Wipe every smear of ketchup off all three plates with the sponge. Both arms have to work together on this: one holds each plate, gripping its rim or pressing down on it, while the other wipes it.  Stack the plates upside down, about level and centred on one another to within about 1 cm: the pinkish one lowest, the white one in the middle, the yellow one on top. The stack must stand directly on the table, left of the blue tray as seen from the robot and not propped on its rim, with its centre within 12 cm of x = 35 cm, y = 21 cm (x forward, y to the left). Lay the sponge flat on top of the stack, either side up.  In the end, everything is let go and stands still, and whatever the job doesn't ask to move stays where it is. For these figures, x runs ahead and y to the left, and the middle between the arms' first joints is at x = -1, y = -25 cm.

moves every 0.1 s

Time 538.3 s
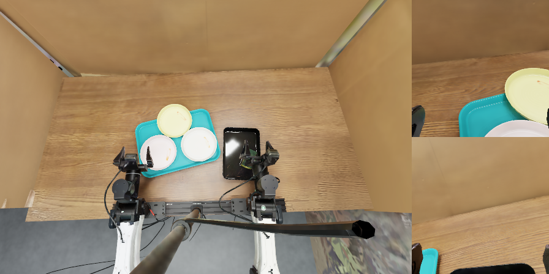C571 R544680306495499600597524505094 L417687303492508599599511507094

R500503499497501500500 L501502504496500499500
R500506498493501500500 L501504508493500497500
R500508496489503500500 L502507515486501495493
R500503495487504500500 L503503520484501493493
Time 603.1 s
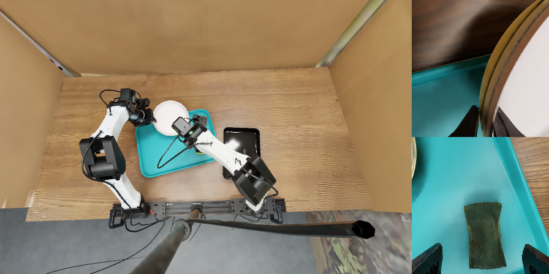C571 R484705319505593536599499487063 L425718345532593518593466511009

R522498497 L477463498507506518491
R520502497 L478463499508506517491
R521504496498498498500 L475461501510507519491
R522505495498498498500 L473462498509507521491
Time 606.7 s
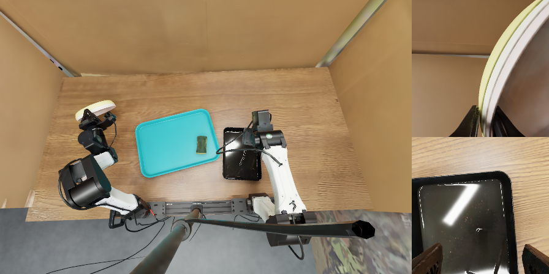C571 R544691315506592538599499486063 L361679344452494587501600507009

R500509496497498501500 L492522491497498504491
R500509496497498500500 L491522491496497503491
R500509496497498500500 L492524491496496501491
R500508496 L493523491496496500491
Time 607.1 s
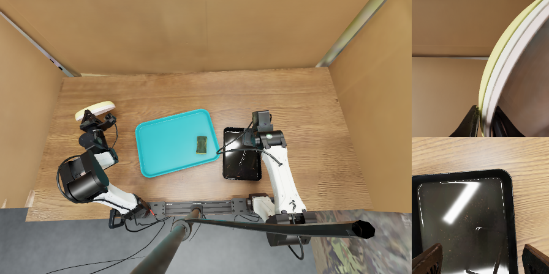C571 R544692314505593537599499487063 L361681344453492588497600508009

R500506498 L494521490496496499492
R500504499 L494519490496495499491
R500503500 L493516490496495499492
R500502500 L493515490496495499492
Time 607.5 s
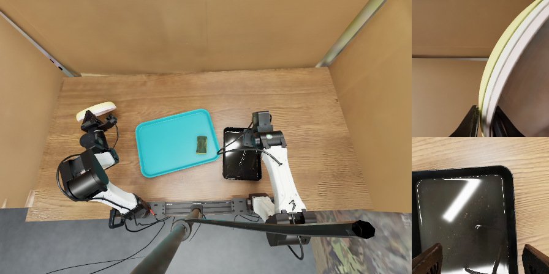C571 R544693314505593536599499488063 L361682344454492588497600508009

L493515490496495499492
L493515490497495499492
L493512492497495499492
L495508495498496499492
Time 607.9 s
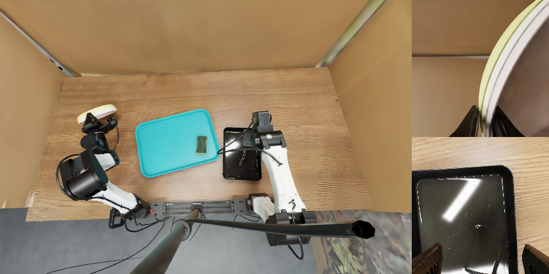C571 R544693314505593535599499488063 L361685343453495588498600505009

L496502496499497500492
L497502497
L498501498
hold
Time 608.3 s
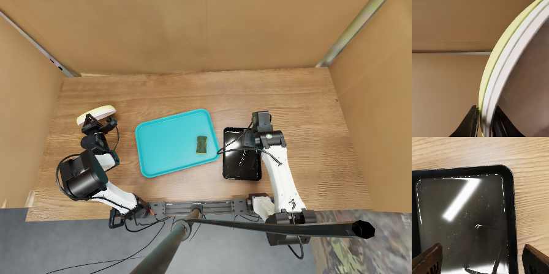C571 R544693314505593535599499488063 L359686342451495587498600504009

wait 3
L501501501
L501502501
L501505500
L501508500
L503508497499500499514
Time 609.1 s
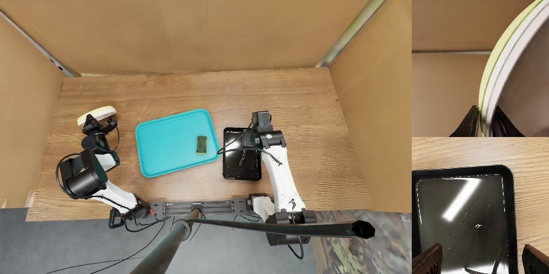C571 R544693314505594535599499488063 L360688342450496587498600504010

L504506494497500498500
L507505488494500497516
L510505483491500495506
L511504480491500495514
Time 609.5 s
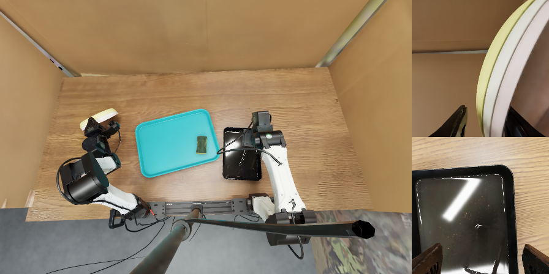C571 R544693314505594535599499488063 L362691338450506587503600495030

L511505479491500495512
L511510480489500494515
L510513482488500494509
L509514485488501494512
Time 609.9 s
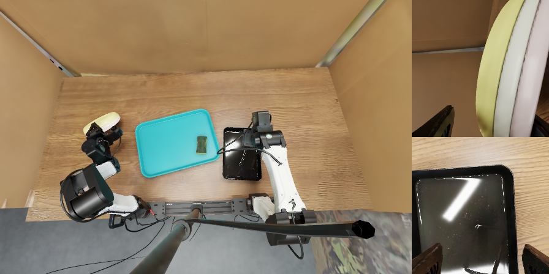C571 R544693314505593535599499488063 L365697332451522585511598482047

L508516486487501494508
L507519488486500493510
L506518490487500494507
L503516494489500495508
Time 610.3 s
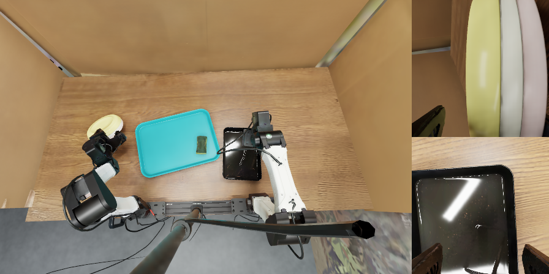C571 R544693314505593535599499488063 L367707327454543578522590463061

L501513498490501496505
L499510502492501496505
L498510504493501497500
L498512505494500497500
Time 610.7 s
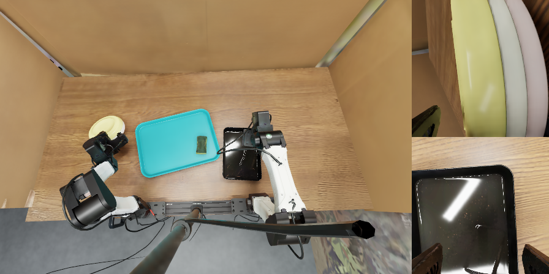C571 R544693314505593535599499488063 L369714325458555572527584452069

L498513504494500497500
L498512505494501497505
L499511506494501497505
L499509506495501497500
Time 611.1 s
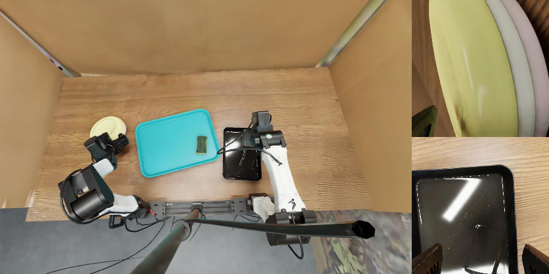C571 R544693314505593535599499488063 L368720324460563566531577445073

L499507505496501498500
L500503505
L501500503
L504498498
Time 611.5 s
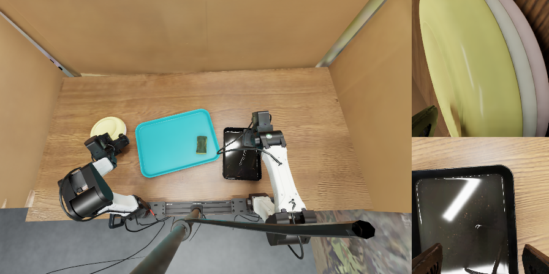C571 R544693314505593535599499488063 L368722324461565565532576443073

L506499494
L509499488
L511498485499501499500
L509497488494501496500
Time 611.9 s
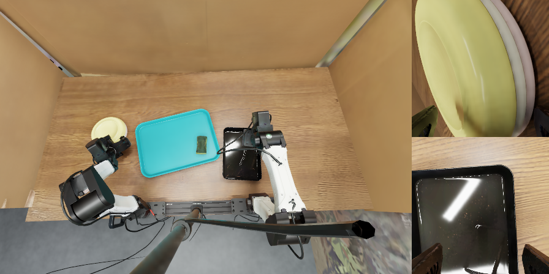C571 R544693314505593535599499488063 L370722321461566564532575442073

L507498492489501493500
L502497498487501492500
L500497501485501492500
L499496503484501492500
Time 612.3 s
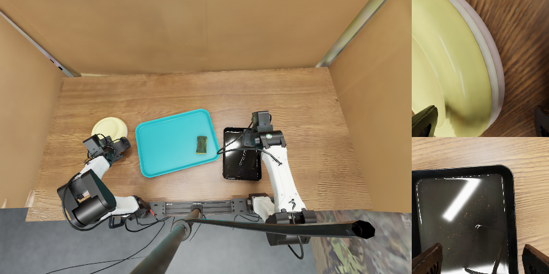C571 R544693314505593535599499488063 L373724317471582549541557428073

L498498504483500491500
L500501503485501492500
L501503504488501494500
L503504502492501496500
